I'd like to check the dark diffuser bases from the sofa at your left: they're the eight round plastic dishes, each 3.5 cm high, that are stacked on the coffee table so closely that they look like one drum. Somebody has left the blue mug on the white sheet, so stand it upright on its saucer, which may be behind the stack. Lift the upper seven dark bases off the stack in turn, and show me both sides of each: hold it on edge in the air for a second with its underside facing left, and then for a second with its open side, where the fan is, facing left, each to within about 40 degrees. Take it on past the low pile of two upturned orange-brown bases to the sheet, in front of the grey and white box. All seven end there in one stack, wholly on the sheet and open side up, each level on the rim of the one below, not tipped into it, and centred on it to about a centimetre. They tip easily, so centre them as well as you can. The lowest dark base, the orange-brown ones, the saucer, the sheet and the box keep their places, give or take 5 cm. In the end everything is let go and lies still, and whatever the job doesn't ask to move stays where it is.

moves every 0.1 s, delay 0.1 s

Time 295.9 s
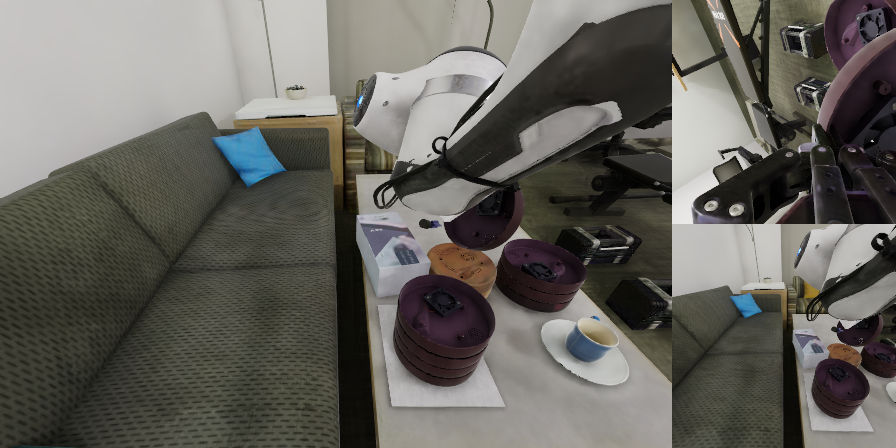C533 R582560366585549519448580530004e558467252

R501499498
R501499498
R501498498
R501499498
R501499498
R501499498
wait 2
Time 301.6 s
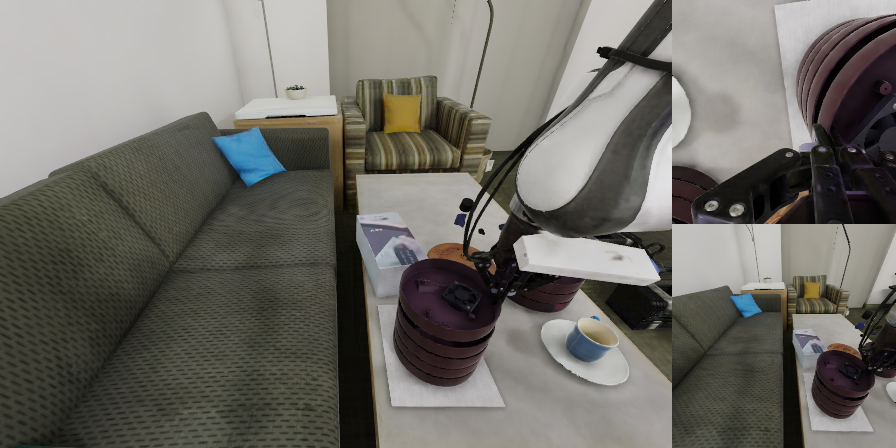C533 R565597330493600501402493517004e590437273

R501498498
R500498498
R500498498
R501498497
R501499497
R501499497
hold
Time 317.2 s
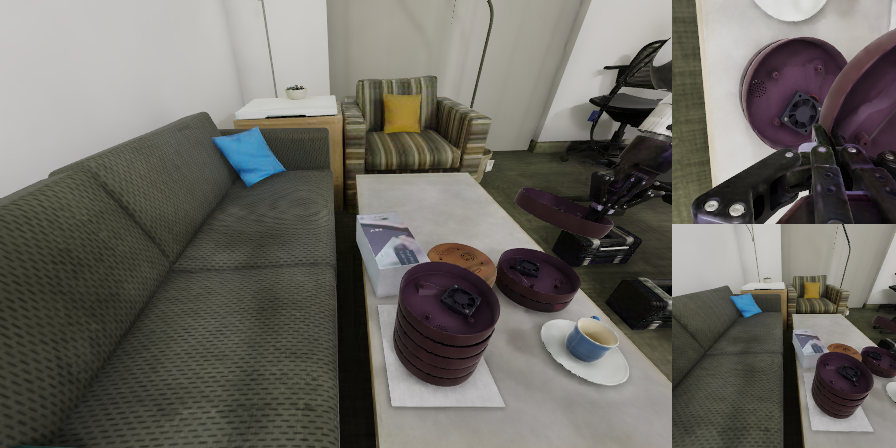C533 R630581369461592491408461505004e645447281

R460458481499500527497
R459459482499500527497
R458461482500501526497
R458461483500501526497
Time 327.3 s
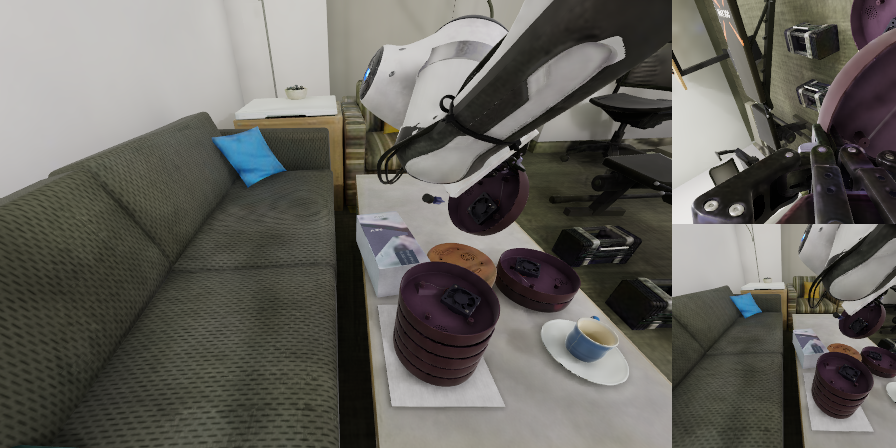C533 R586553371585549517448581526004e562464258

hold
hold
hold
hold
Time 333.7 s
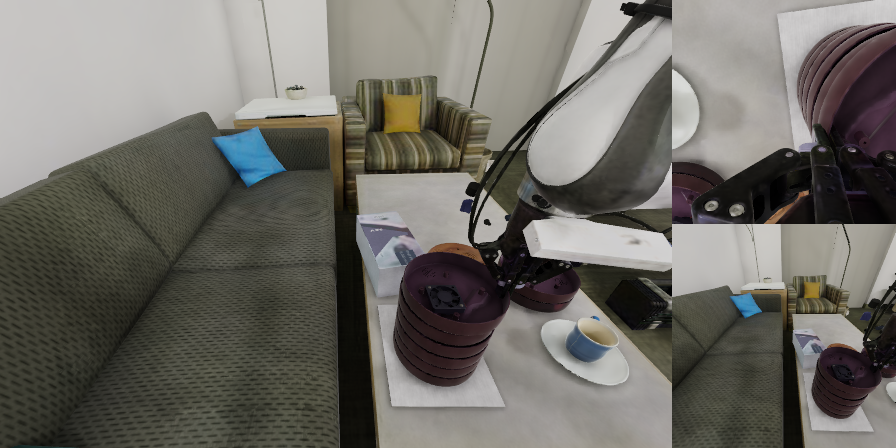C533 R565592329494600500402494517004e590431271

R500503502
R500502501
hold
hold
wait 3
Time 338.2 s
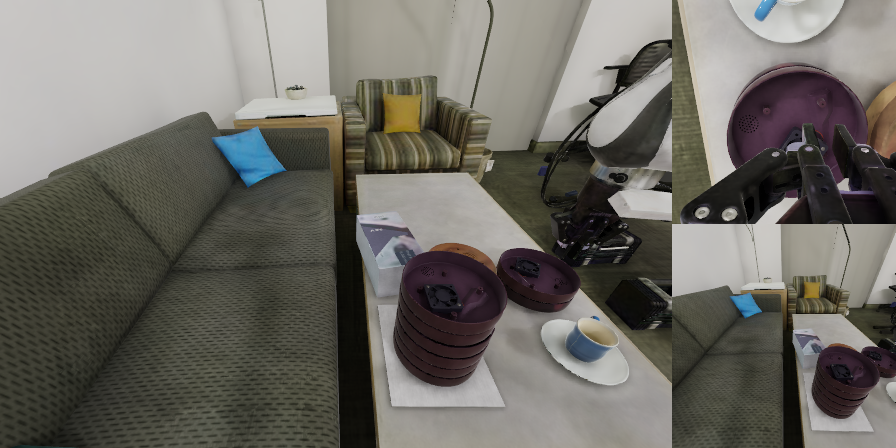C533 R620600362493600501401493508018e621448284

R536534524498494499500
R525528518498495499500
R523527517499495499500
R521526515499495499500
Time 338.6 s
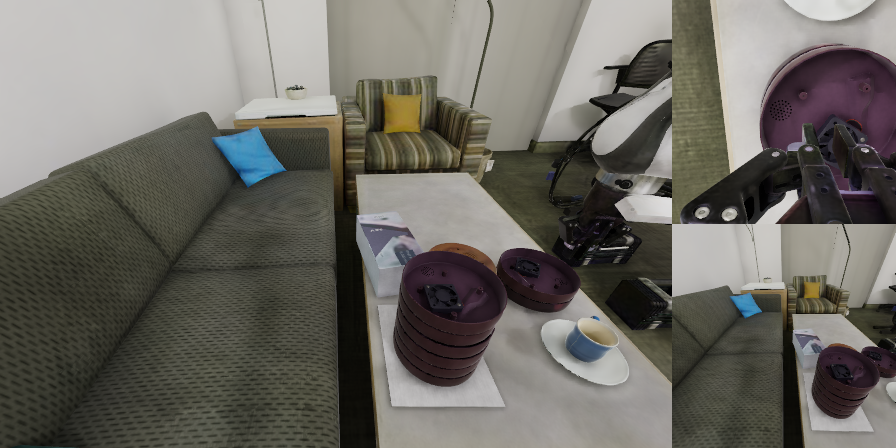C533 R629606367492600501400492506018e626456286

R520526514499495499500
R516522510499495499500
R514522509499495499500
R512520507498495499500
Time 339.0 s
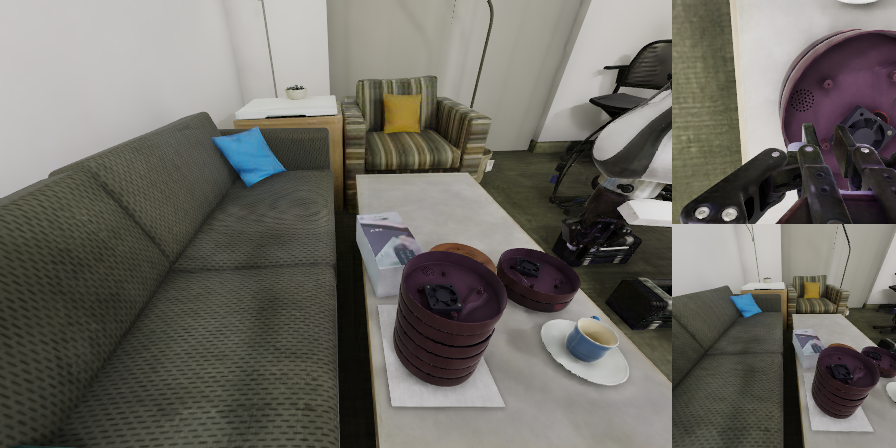C533 R635609370492600501400492505018e629462286

R510519507498495499500
R510519506498496498500
R509518505499496498500
R509518504499496498500
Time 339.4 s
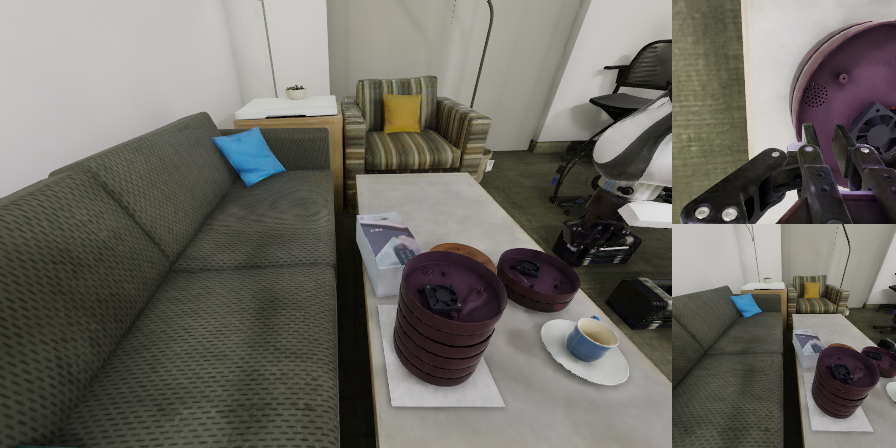C533 R637612372492600501400492504018e631467286

R509517503498496498500
R509517502498496498500
R508515501498496498500
R506513500498496498500
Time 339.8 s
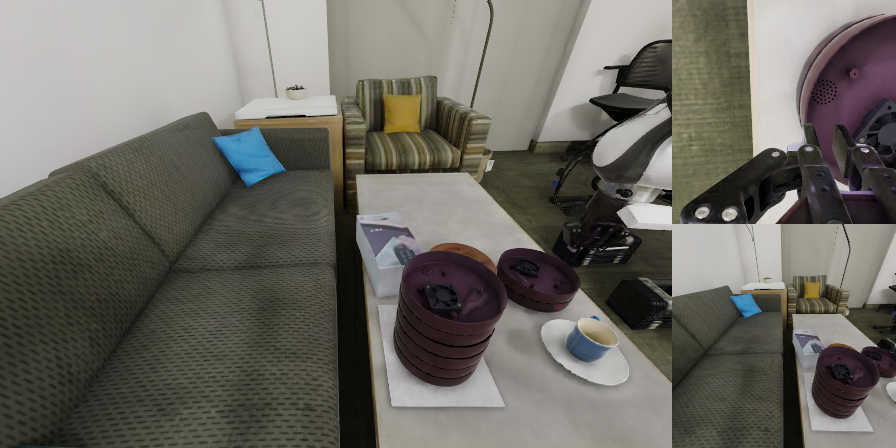C533 R639613373492600501400492504018e631469285

R504512499498496498500
R503510499498496498500
R503510498498496498500
R503510498498496498500
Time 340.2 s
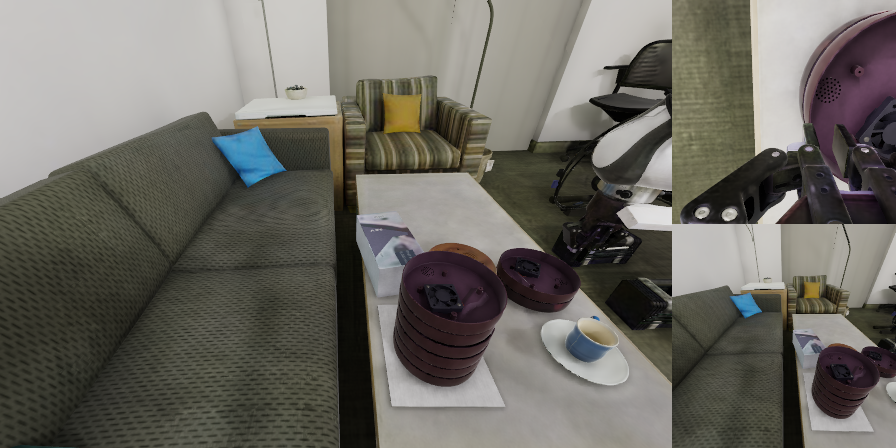C533 R639614373492600501400492503018e632471285

R503509498499497498500
R503507499
R502504500
hold
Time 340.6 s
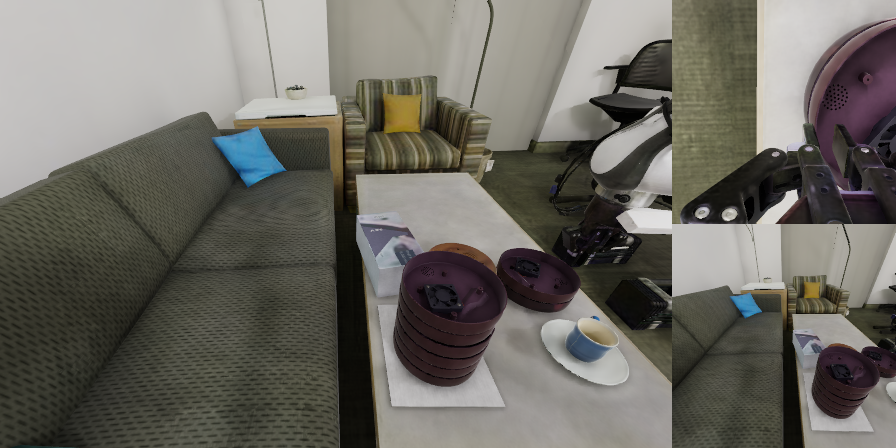C533 R640617373493600500400493501018e632473285

hold
R499498500
R499498499
R499499498
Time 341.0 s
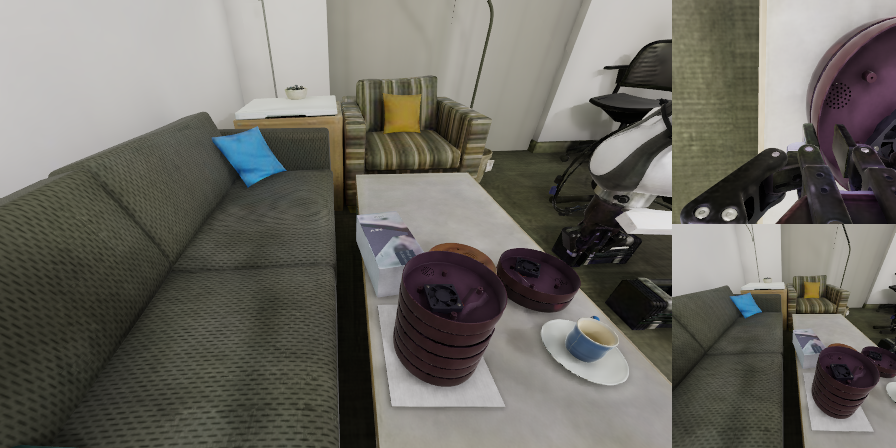C533 R640617373493600500400493500018e632474285

R499499498
R499499498
R499499498
R499499498
R499499498
R500499498
R500499498
R500498498
R500498499
R500498500
R500498500
R500498500
R499505500
R499511500
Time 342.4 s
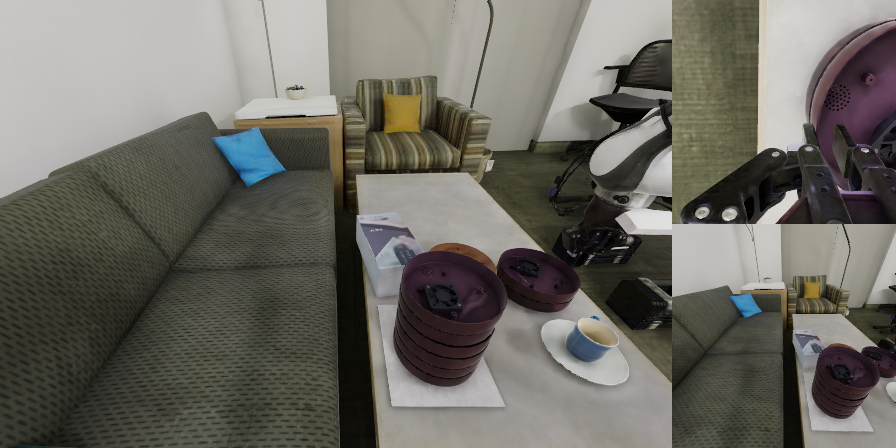C533 R640617373494600499400494500018e632474285

R499515500
R499515500
R499517502
R499518504
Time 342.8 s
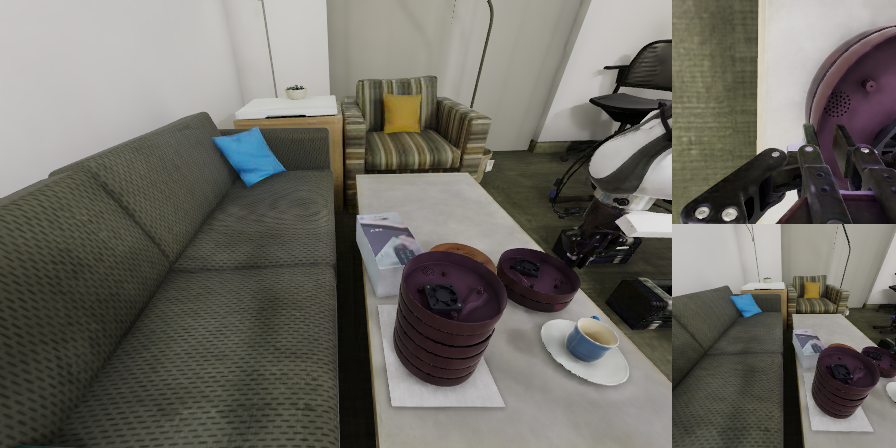C533 R640618371493600498400493500018e632475285

R500518506
R500519507
R500519508
R500518508
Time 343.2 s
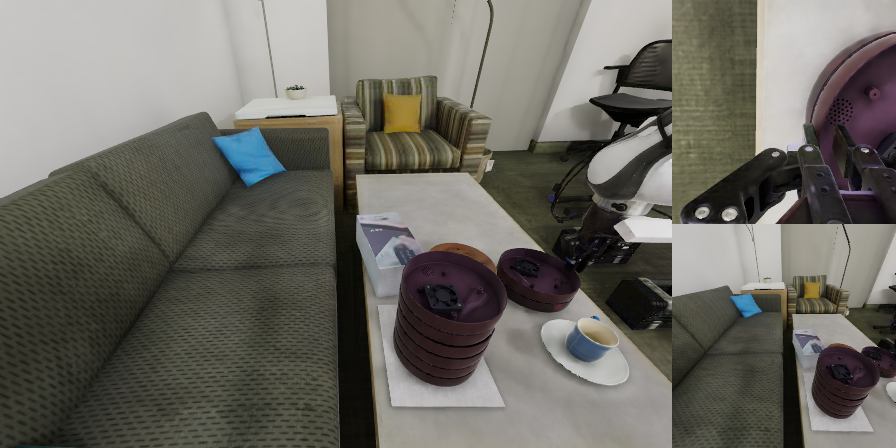C533 R639621371493600498400493500018e632477285

R500515508
R500512508
R500510507
R501509507
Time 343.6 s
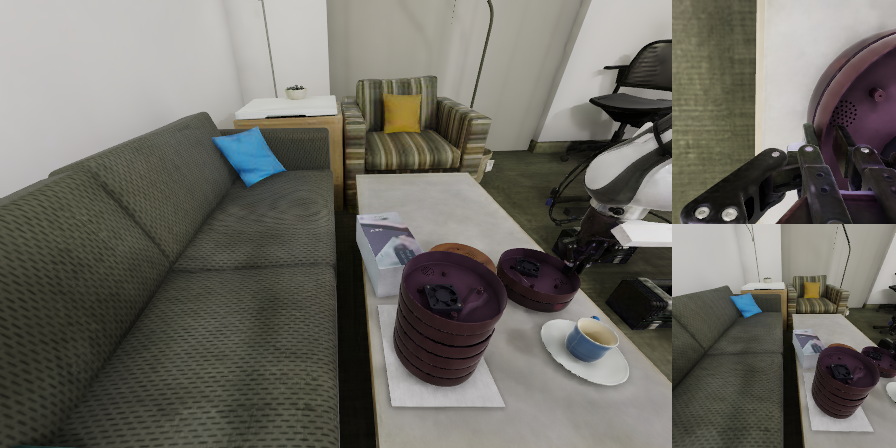C533 R639623371493600499400493500018e632480284

R501508506
R501508506
R501507507
R501503510
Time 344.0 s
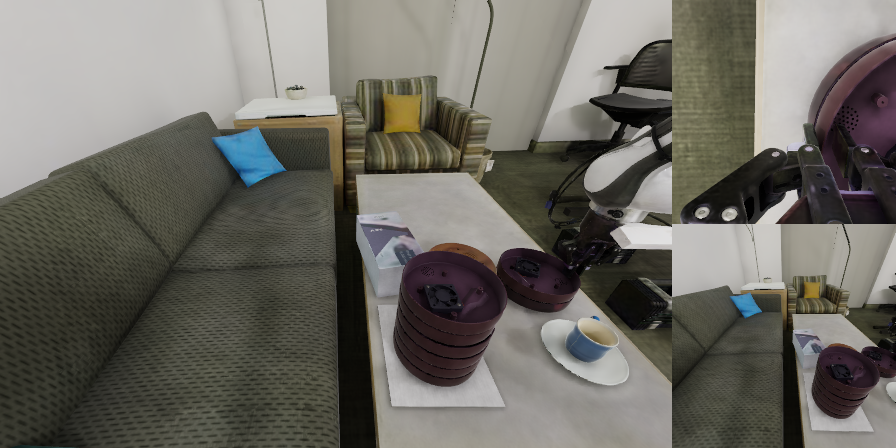C533 R639625370493600498400493500018e632481284

R501498511
R501495510
R500495506
R500496502
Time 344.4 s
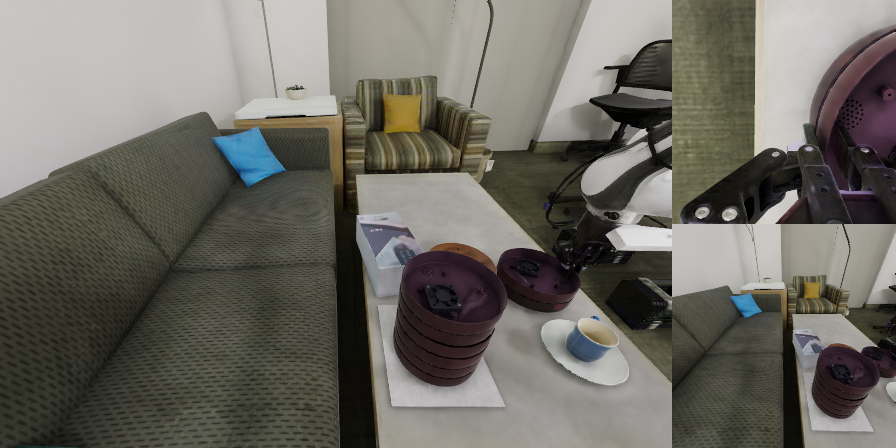C533 R639625373493600500400493500018e631484283

hold
R500500498
R500500497
R500500498
R500500498
R500500498
R500500498
R500500498
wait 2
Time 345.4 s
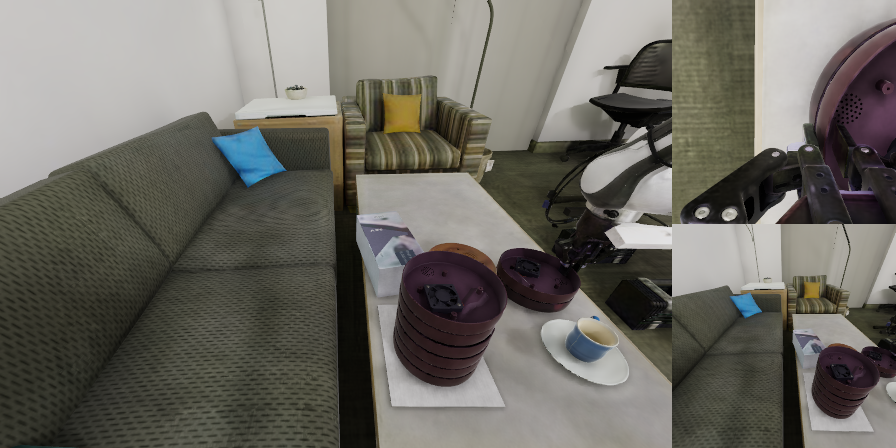C533 R639625373493600500400493500018e631484283

hold
hold
hold
R501498500500500500482
R501498500500500500482
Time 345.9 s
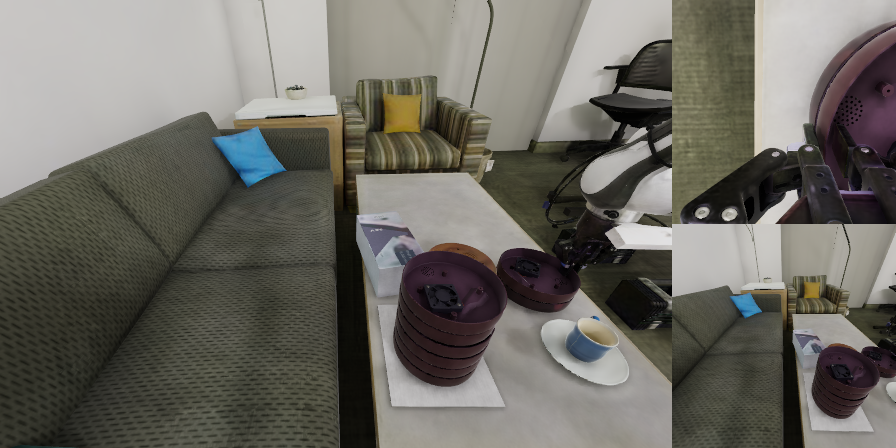C533 R639625373493600499400493500015e631484283

R501498500500500500485
R500498500500500500495
hold
hold
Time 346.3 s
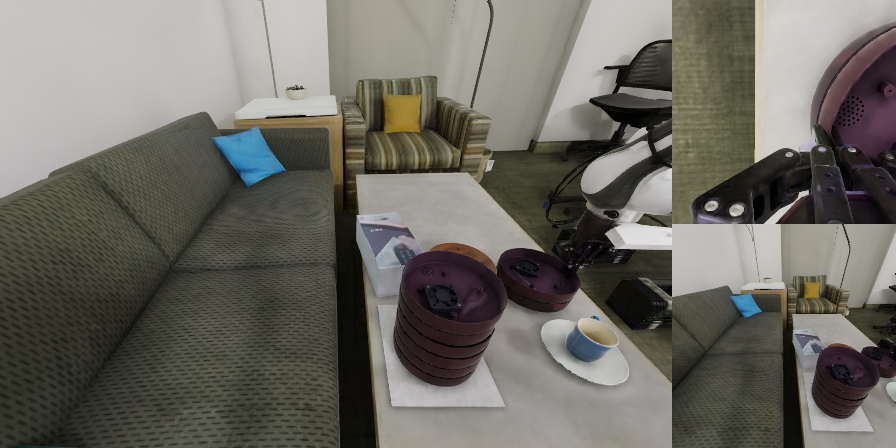C533 R639625373493600499400493500004e631484283

hold
hold
hold
hold
hold
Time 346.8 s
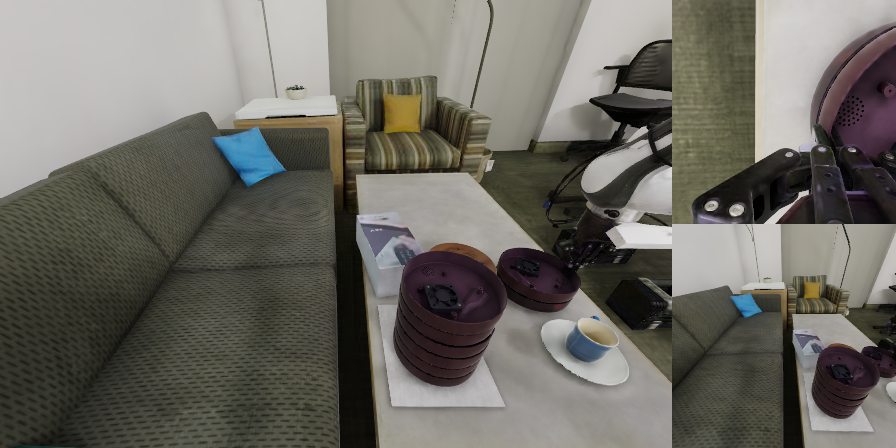C533 R640625373493600499400493500004e632483283

R500489500
R499478500
R498465500500500503497
R497456499499500504497
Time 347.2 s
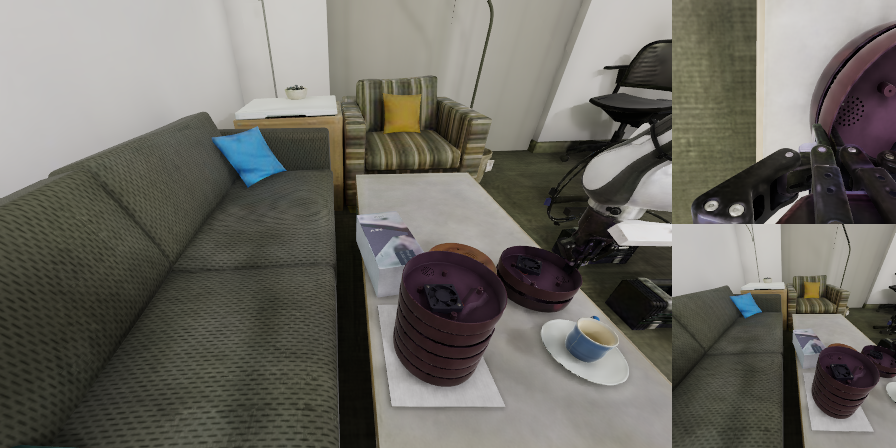C533 R640621373494600499400494501004e632478284

R494451497499500507497
R492450494498499509497
R488451490497499512497
R486452488496499514497
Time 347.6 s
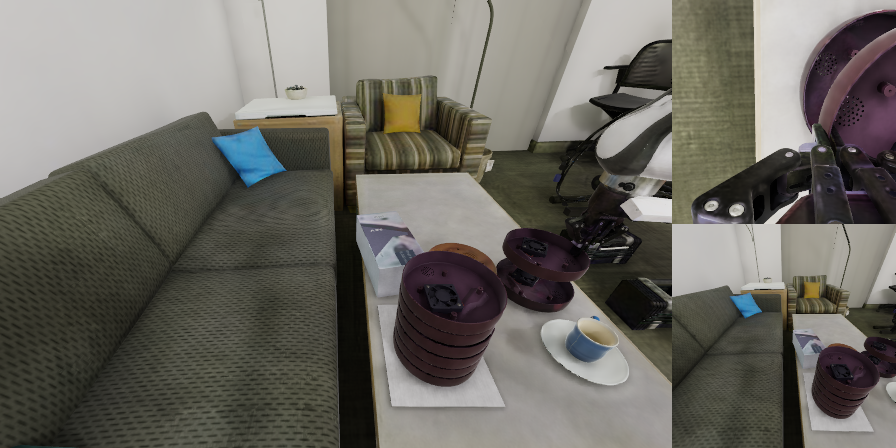C533 R639607374489599499401489502004e634466285

R484452487496499517497
R481452488496499519497
R479453488496499520497
R477454489496500521497
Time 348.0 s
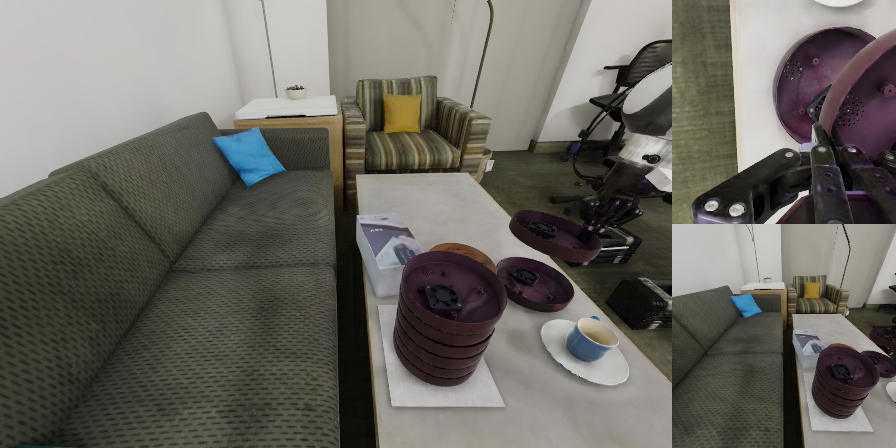C533 R636594371475597494403475504004e640455284

R475455489497500523497
R473456490497500524497
R472456490497500525497
R472457491497501525497
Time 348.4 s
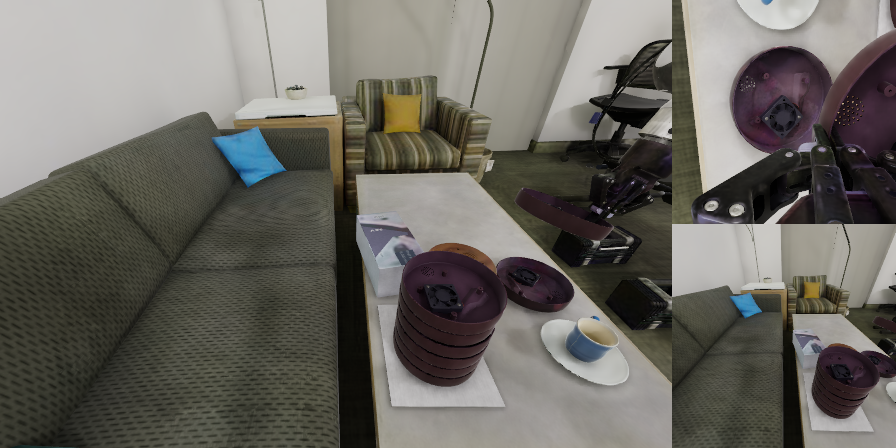C533 R629582368457590489410457506004e646448281

R470458492497501525497
R469458493498501525497
R468459493498502525497
R467460493498502525497
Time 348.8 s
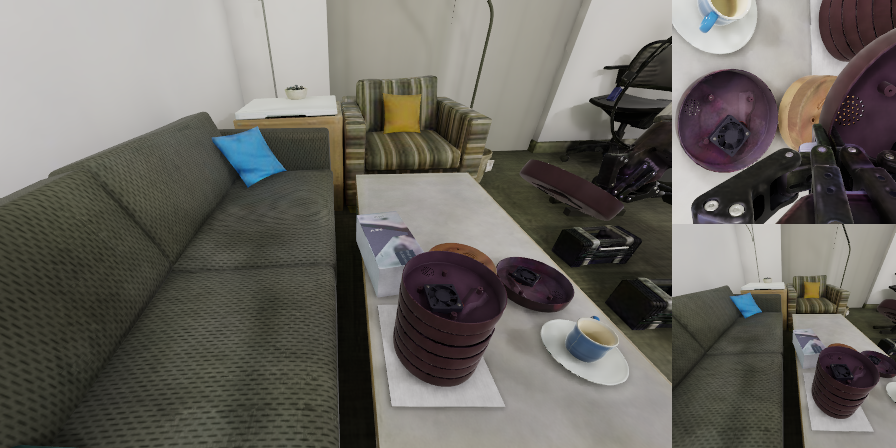C533 R621570364439578485421440511004e651444279

R467460493499502524497
R467461494499502524497
R467461494499503523497
R467461494499503523497
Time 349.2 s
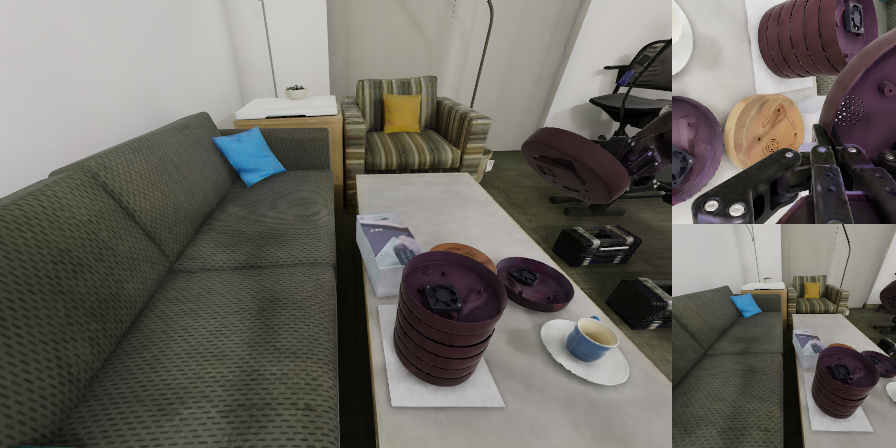C533 R611561360425563482434426515004e655443277

R467462494500503522497
R467462493500503521497
R468463494500504520497
R469464494500504519497
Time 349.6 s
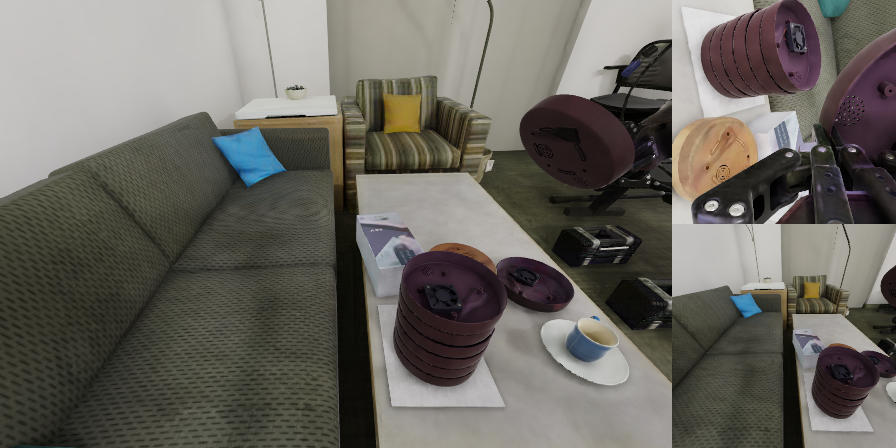C533 R601552355415548481448417520004e658442276

R480472499502503514497
R490479503503503510497
R498485507504503507497
R501487509504503506497
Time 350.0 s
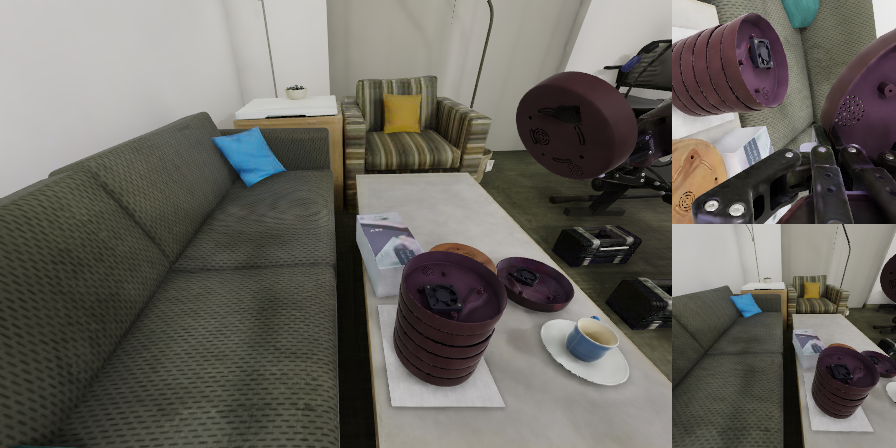C533 R595548352411542480455413521004e659441275

R502488510504503506497
R501488511504503506497
R502491509503503504497
R502494507502502503497
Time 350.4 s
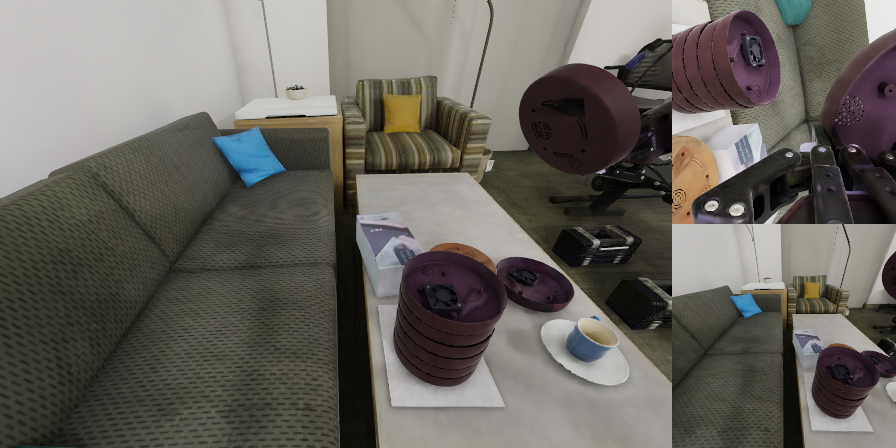C533 R595545354409539483459411520004e659440274

R501497504
R499500502
R499501502
R499502502
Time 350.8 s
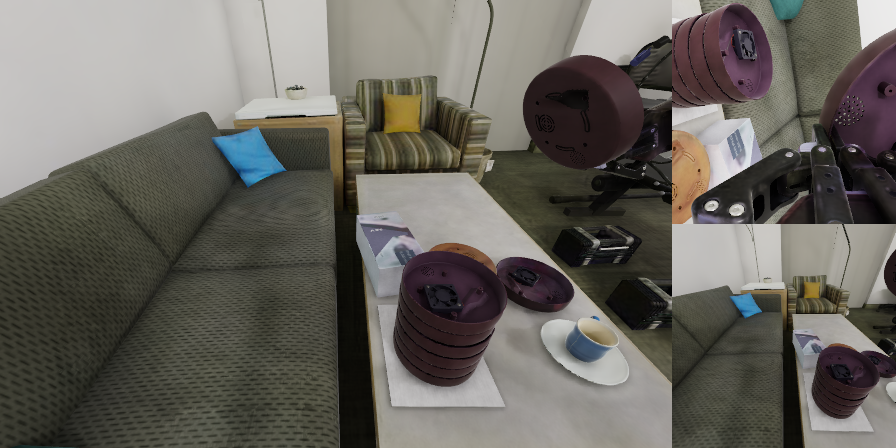C533 R595544355409537485460410519004e660440274

R499502501
R499502501
R499502501
R499502502
R499502502
R500502501
R500502501
R501502501
R501502501
R501502501
R500502500
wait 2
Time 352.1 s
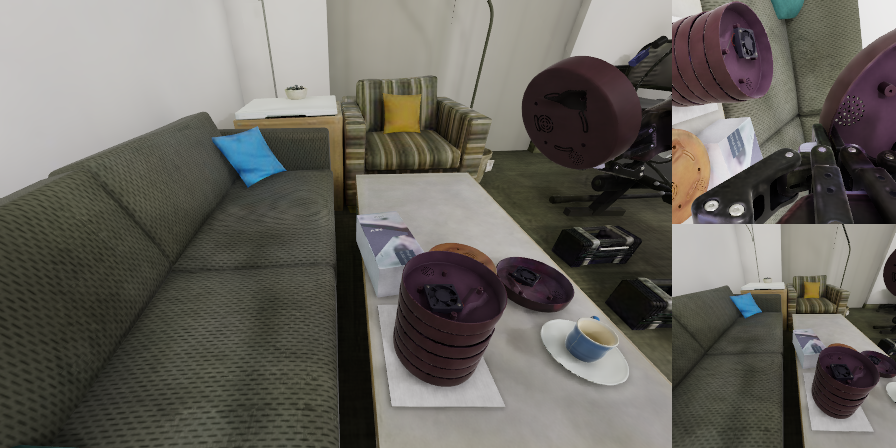C533 R595545355409538485460410519004e659440274

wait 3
R502507502501500493497
R504515504502500487497
R506522506503500479497
R507526506504499473497
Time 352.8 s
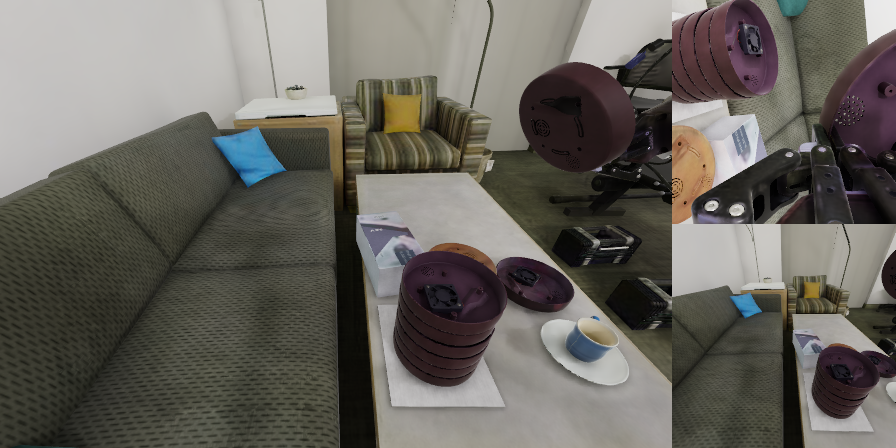C533 R596548357411543486455413519004e657440275

R507523504505498469497
R508520501505498468497
R509516498505499468497
R510514496505499468497
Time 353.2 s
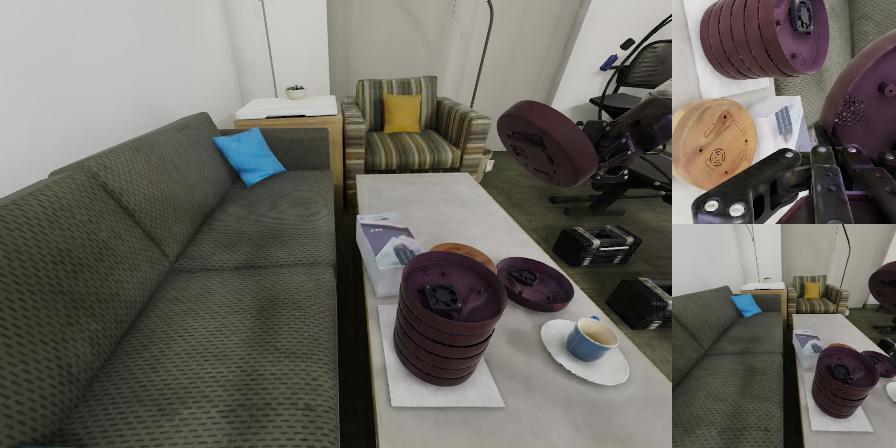C533 R596556361425565488434427514004e648435277

R511511495505499468497
R511509494505499468497
R510506494505500468497
R509503494506500468497
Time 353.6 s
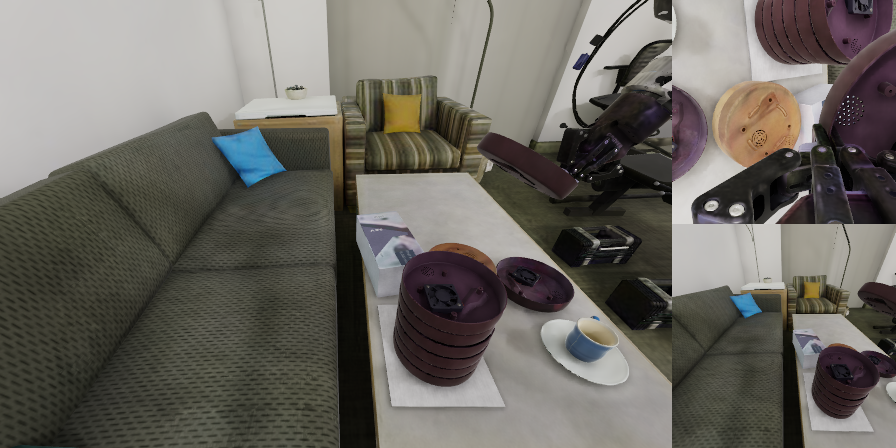C533 R596561363447584490415448511004e637429277

R507500494506500468497
R506497494507500469497
R504494494507500469497
R503492494507501470497
